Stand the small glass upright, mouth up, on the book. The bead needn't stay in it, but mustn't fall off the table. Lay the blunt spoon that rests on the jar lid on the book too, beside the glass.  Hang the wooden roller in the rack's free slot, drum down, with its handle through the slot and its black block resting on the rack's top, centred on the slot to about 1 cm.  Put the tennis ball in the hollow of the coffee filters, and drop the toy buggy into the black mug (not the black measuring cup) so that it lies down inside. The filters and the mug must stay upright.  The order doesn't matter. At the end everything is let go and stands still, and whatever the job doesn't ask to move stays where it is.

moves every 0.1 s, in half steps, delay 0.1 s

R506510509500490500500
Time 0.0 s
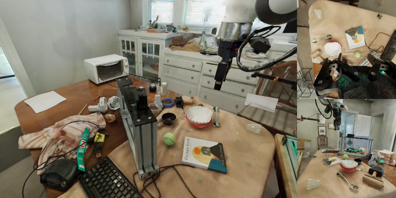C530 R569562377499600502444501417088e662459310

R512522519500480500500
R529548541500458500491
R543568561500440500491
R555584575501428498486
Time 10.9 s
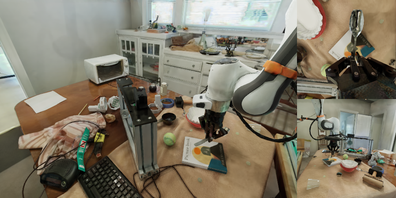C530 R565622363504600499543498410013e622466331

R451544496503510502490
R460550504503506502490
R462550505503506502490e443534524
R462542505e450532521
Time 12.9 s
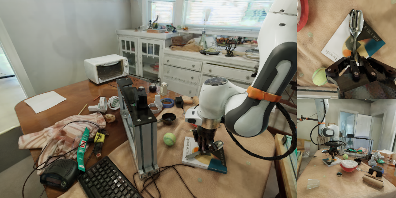C530 R559636361503600501539499408024e608474335

R495502504
hold
hold
hold
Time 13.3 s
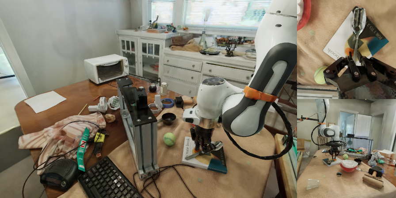C530 R557636362503600501539500408026e608475336

hold
hold
hold
hold
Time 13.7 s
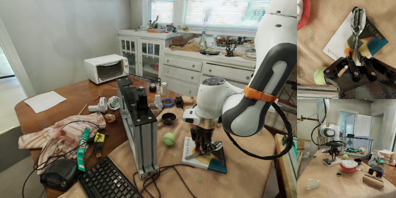C530 R558637362504600500539499408026e608475336

hold
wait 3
R501486498
R504476498
R511436490
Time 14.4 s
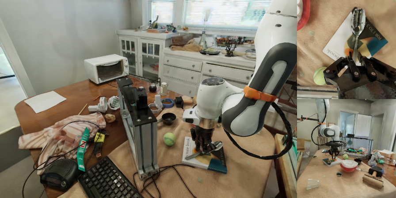C530 R558636362504600500539499408026e609474335

R519398481
R532400428505498496500
R544414374508496491500
R551448327508496486507
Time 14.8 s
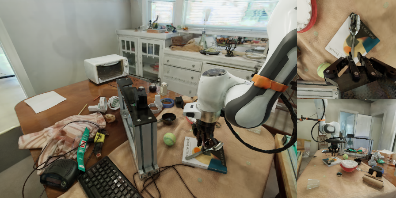C530 R559627359506600501539499408026e615469331

R554474303508494486507
R553488305508494484509
R552494314508494484500
R547496323509496485506
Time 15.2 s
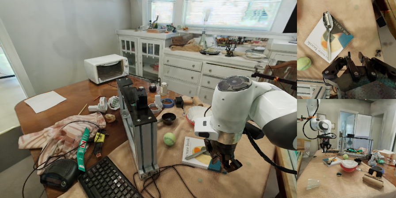C530 R565623330515599506542499409035e622464320

R543496325509496485500
R537496359507498488500
R526496387505498489500
R513496436501502494500
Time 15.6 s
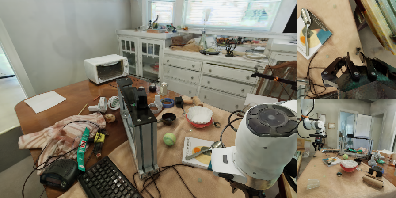C530 R572623304523597513545501411040e622464312

R504498467
R502502485
R503504488
R503504488
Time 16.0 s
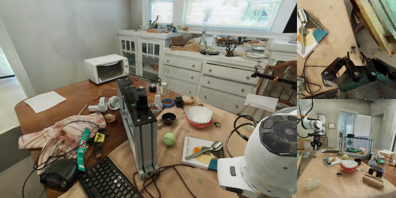C530 R572622301524596514545501411040e623464311

R503504488
R502504489
R501504491
R500502496
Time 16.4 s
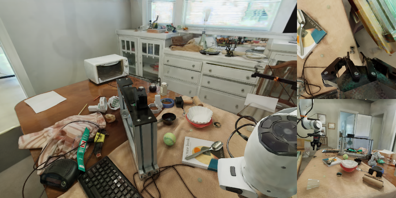C530 R572622300524596512543500410040e622464310

hold
hold
hold
hold
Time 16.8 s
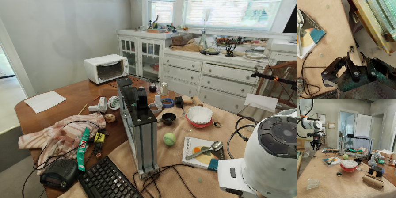C530 R572622300525596512543500410040e622464310

hold
hold
hold
hold
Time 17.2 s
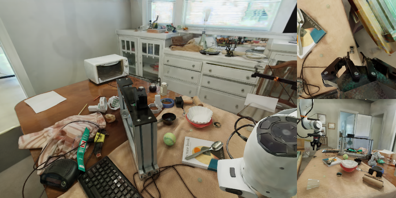C530 R572622300525596512544500410040e621464310

R503520499
R504540500
R506560501
R503572502499498502500
R502572504
R498564503
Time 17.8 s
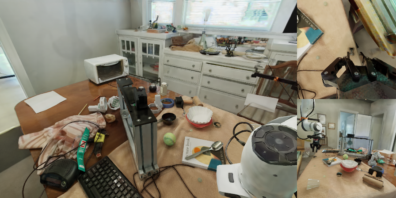C530 R575630300526596511545498411040e615467310

R496554502
R494544499
R494534499504502505500
R495526497504502505500
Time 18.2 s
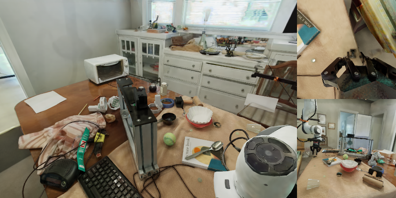C530 R575637301527596511545497411040e608471310

R495522497503502507500
R494522499503500507500
R496522500501500505500
R496520500
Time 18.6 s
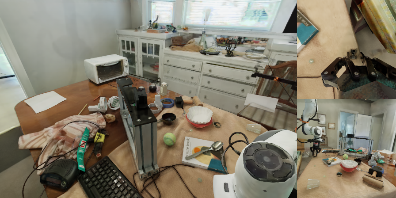C530 R575639301527596511546498411040e606473309

R497518498
R495514497501502505500
R495510497503502507500
R495508497503502507500
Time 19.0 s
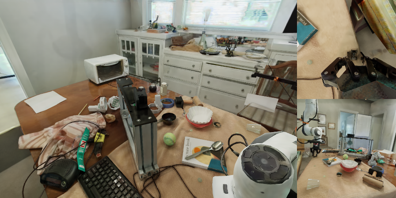C530 R575641301527596511545497411040e604474309

R495506497503502507500
R495504497501502505460
R497504498502502504460
R501502498501502503463
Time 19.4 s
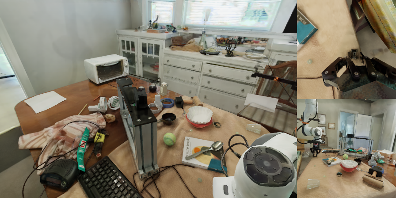C530 R574641301525596512545499411026e604474309

R503502499500500500474
R503502499500500500477
R503502499500500500477
R503502499500500500477
hold
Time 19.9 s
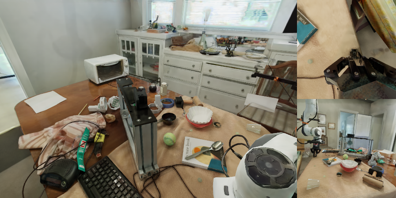C530 R574641301525596512545500411022e604474309

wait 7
R504492500
R504482500
R511444502
R515408502
R509366524499502502490
R500338549500502504490
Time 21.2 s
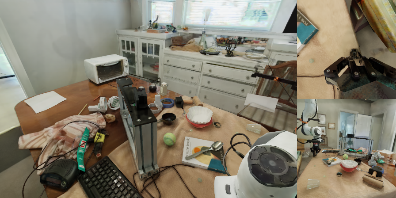C530 R574638300525596513544500410022e608472309

R477356599501502510490
R461388633501502514490
R449424656501504517490
R442450668502504515490
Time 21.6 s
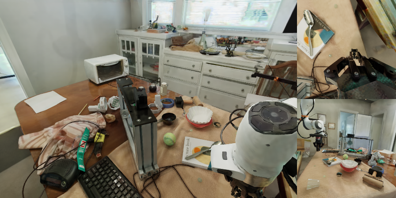C530 R568621312518597513542504409022e624463313

R434464666502502515490
R425468662502502515490
R417470660503500518490
R412474660504500516490
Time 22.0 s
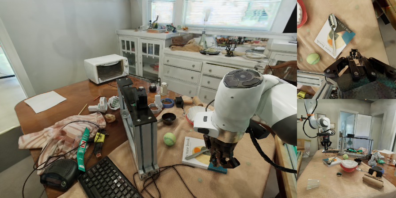C530 R558615337509599514537510407022e626463320

R411480661504500516490
R410482663504500516490
R409484665504500516490
R409484665504502516490
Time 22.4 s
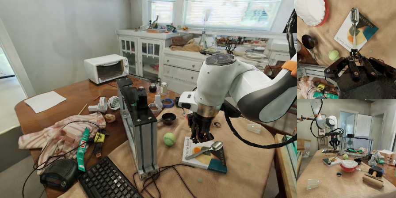C530 R544611363498599517532517407022e622465326

R407484664502502515490
R406486663501502517490
R404486662501502517490
R404486662501502517490
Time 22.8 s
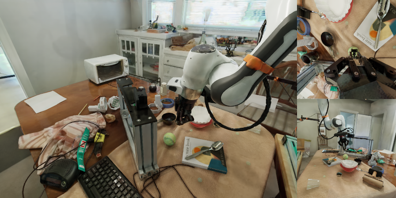C530 R532608388489597520527522406022e615470333

R401486660501502517490
R398486660500502519490
R396486659500502519490
R395488661500502519490
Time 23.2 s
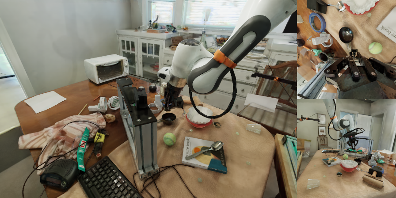C530 R520605411481595523521527406022e609477343

R396492657500502519490
R396496652500502519490
R394508639497500517490
R391518630496500514490e459620587
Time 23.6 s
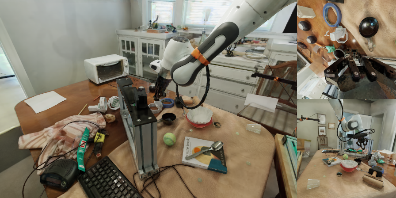C530 R508604434473592527516532407022e603488353

R391538607497498510490
R389554590496498507490
R408554566495496504490
R423548549495496501490
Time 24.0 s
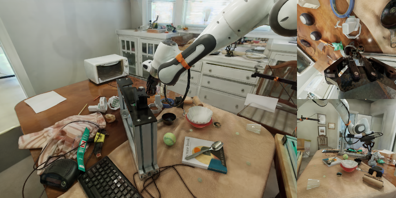C530 R494611446470591528513533407022e597503361

R449526534495496501490
R467506527495496501490
R481492519495496501490
R490488513495496501490
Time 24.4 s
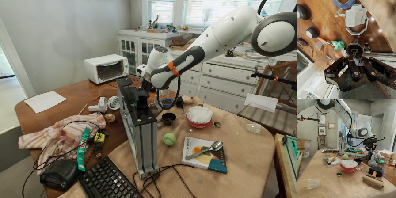C530 R489615450469591528513533407022e593513364

R496488507495496501490
R500490504496496500490
R500492504496496500490
R499496502
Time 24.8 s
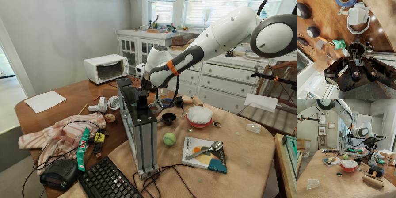C530 R488614451469591527514532406022e593514365

hold
hold
R499504497
hold
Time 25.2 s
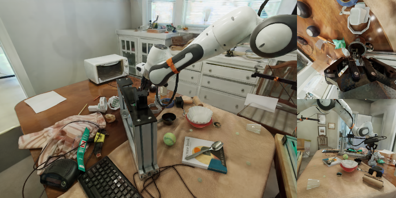C530 R488614451469592525515531406022e593514365

hold
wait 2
R498508499
R497518498
R497524498
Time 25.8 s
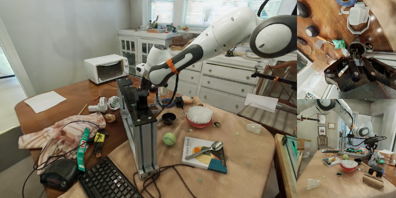C530 R488615450469592525515531406022e593515365

R494520499
R493518500
R491516499
R489516498
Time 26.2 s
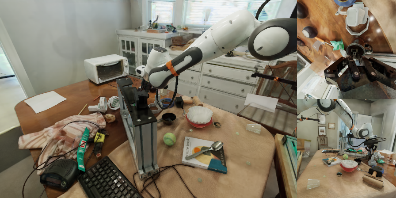C530 R489618450470592524515530406022e593517366

R489518498
R488516500
R490512501
R489506503
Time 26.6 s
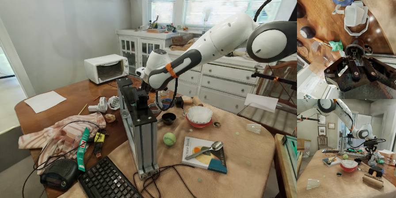C530 R488621450470592524516530406022e592518366

R492502502502502504514
R492498502502502504513
R492498502502502504513
R492500502503500502505
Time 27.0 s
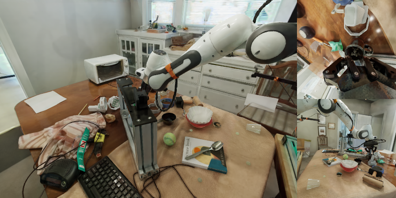C530 R488621450469592524515530406035e592519366

R493500500
R496502500
hold
hold
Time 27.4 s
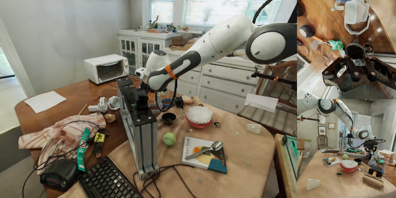C530 R487621449468592525516531406035e592519366

R502500504
R502498504
hold
hold
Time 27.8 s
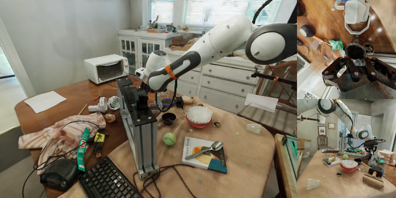C530 R487621450468592525516531406035e592519366

hold
hold
hold
R508484495
R511466493
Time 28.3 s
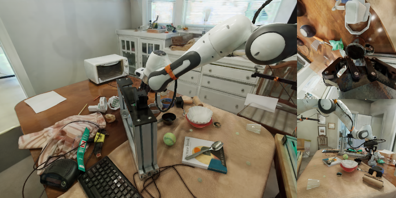C530 R487621450469592525515531406035e592518365

R532436463497502498500
R552410433494504494500
R577426388487506487513
R598452354484508481513
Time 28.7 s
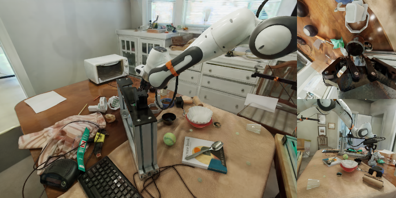C530 R488613446469592525514530406038e593511362

R616486329480508476519
R625506318476510474509
R629514319476510474517
R630512321476510474508
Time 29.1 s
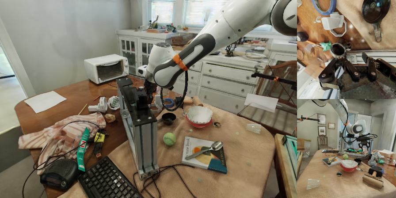C530 R498613424479596517511520403059e596496355

R628510325478510475515
R625506325478510475508
R621504328480510476515
R617502330479510478509
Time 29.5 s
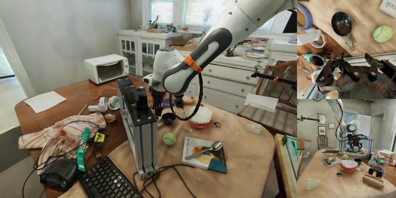C530 R512618402491599508507509401076e600487347

R598498358481508481509
R581492386485504486500
R559486426489502491500
R543484452492500493500
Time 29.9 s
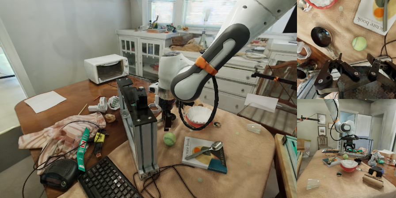C530 R521620386498600502504502400085e602482342

R531484468493500496500
R526484473
R523484474
R522484476
